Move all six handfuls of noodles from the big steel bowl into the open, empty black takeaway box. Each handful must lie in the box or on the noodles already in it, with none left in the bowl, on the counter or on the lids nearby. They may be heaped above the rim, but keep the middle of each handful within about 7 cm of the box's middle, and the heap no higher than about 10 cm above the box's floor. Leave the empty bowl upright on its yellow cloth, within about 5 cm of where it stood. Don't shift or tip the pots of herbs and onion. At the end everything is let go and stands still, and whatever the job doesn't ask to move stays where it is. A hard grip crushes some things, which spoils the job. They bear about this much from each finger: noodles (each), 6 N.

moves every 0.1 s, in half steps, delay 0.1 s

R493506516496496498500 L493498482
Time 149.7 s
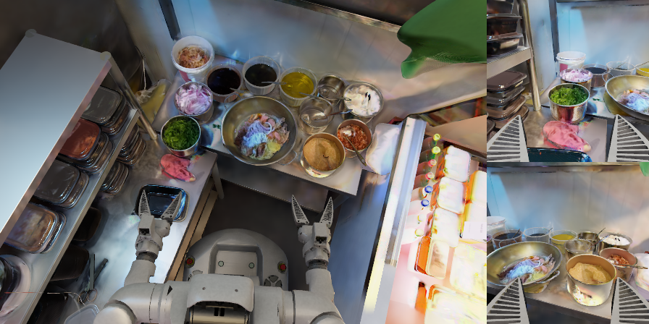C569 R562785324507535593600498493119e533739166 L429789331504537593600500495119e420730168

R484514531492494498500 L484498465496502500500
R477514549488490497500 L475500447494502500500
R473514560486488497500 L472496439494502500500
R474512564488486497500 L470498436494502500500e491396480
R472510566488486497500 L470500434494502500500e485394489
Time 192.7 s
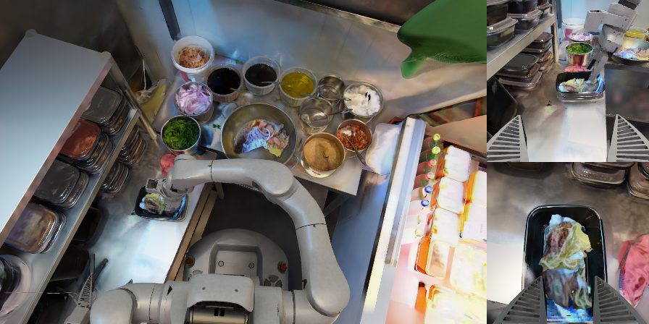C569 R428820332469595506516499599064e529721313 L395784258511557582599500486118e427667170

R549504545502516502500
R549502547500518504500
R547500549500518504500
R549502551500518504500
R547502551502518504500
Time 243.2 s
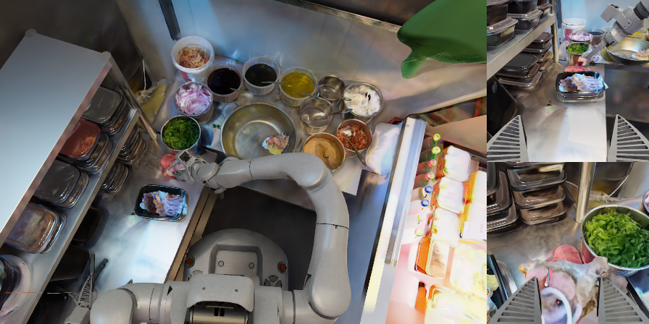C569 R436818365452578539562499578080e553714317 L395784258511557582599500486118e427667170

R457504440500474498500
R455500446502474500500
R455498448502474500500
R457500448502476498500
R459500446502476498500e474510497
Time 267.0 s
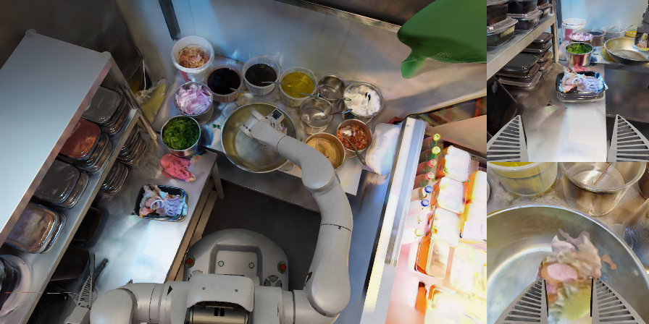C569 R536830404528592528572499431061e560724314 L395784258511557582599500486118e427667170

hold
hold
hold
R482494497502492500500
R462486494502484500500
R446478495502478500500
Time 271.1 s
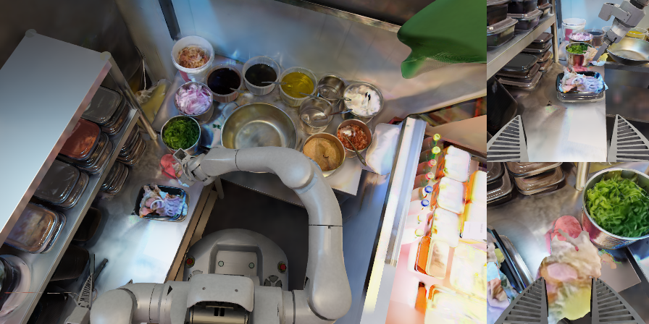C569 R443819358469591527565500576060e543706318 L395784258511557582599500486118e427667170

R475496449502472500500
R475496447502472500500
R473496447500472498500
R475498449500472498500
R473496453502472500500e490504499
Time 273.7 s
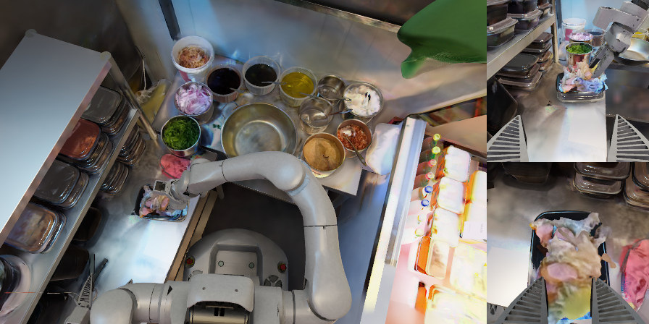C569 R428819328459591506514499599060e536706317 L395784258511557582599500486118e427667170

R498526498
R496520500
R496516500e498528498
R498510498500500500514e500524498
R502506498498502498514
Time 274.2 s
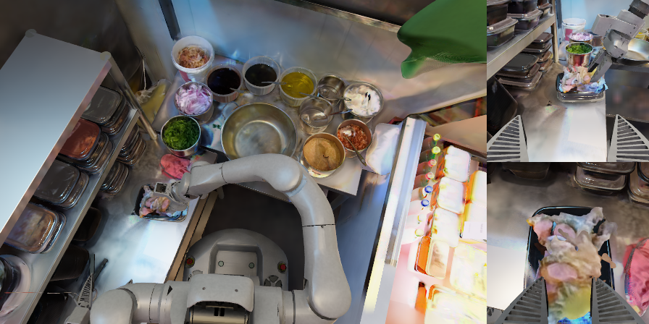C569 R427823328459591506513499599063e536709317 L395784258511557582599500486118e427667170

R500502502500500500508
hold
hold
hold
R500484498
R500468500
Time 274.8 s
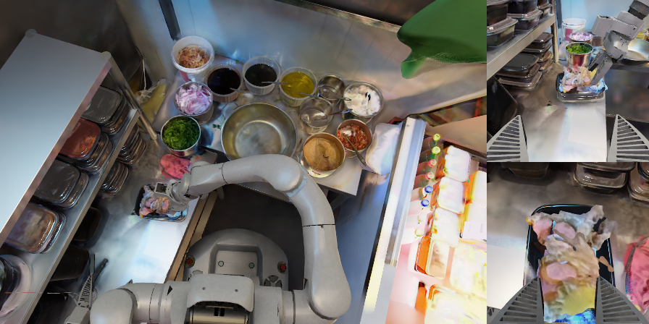C569 R427823328459591506513499599073e536710317 L395784258511557582599500486118e427667170

R502450502
R504442502
R504462504e504488502
R504488504e502504500
R506504502
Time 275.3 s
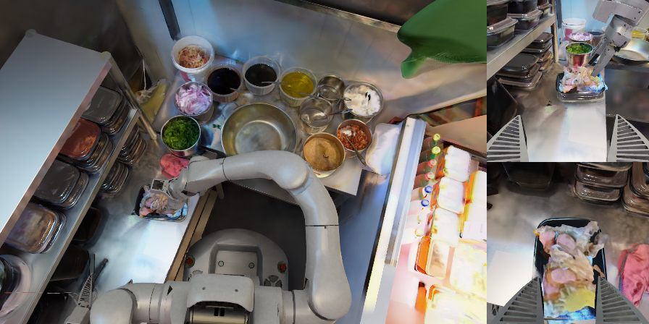C569 R427813328459591506514499599073e538705317 L395784258511557582599500486118e427667170

hold
hold
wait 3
R514488503500500500540
R530478504500500500540
R544466507500500500530
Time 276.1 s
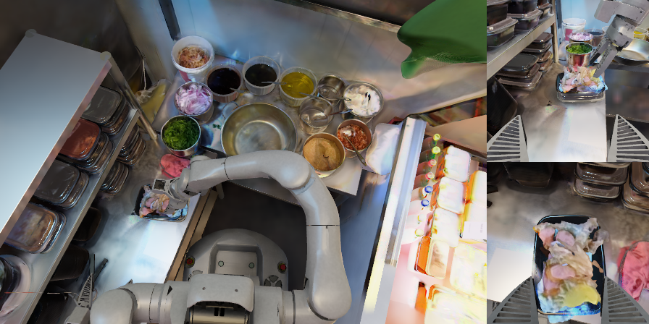C569 R429812328459591506513499599099e540705317 L395784258511557582599500486118e427667170

R550458507500502500511
R555454509500502500505
R555456509
R555456509e556480497
R554456507e556484495
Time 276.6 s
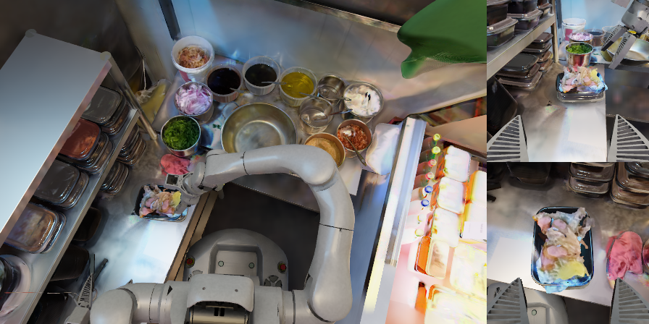C569 R441803330459591506514499599119e551698318 L395784258511557582599500486118e427667170

R536476506
R512490503
hold
hold
hold
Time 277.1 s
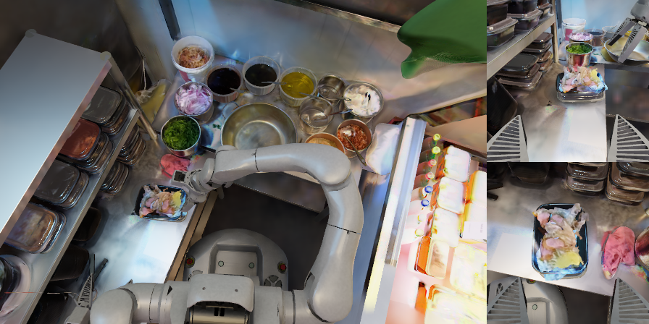C569 R447799331459591506514499599119e558696317 L395784258511557582599500486118e427667170

hold
hold
hold
hold
hold
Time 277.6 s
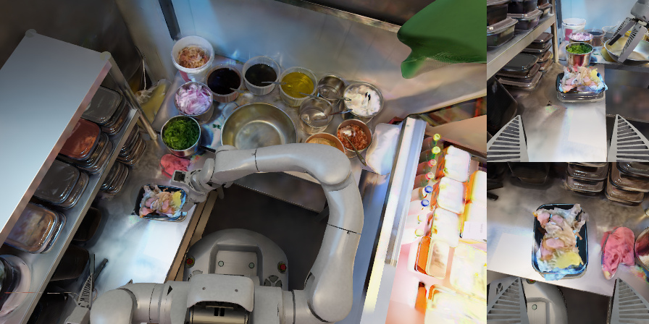C569 R447798331459591507514499599119e558696317 L395784258511557582599500486118e427667170

hold
hold
hold
hold
hold
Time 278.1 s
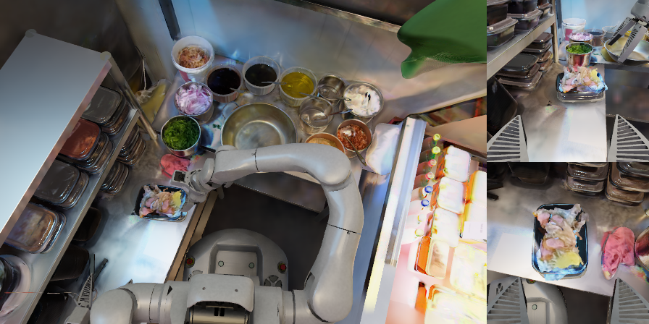C569 R447798331459591507514499599119e558696317 L395784258511557582599500486118e427667170

done
